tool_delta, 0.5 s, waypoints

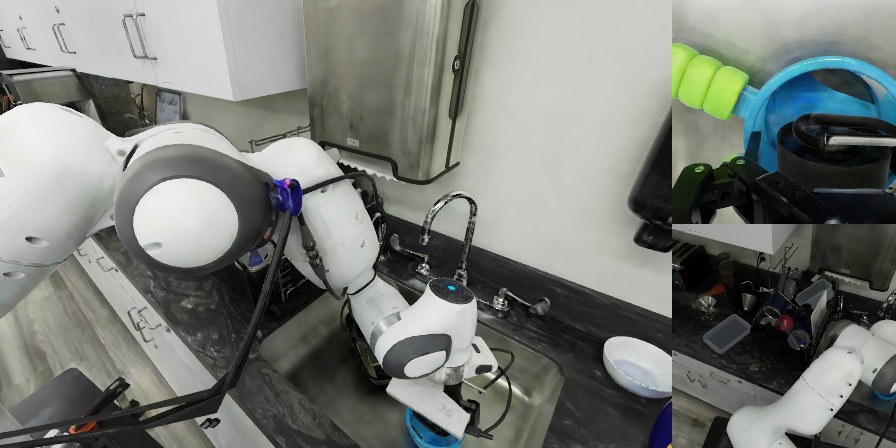R 190 702 379, 5 100 -5, -76 7 64, 88. Camera 597, -1 51 86, 100 2 0

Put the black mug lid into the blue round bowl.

R501503498499500500501
